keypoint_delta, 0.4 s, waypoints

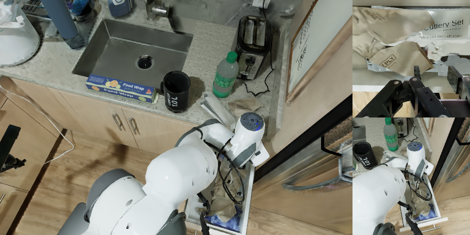R 273 978 283, 14 99 -6, 26 3 97, 44. Camera 942, 0 90 44, 100 0 0

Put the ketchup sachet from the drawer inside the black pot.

R508505513499502502503499510
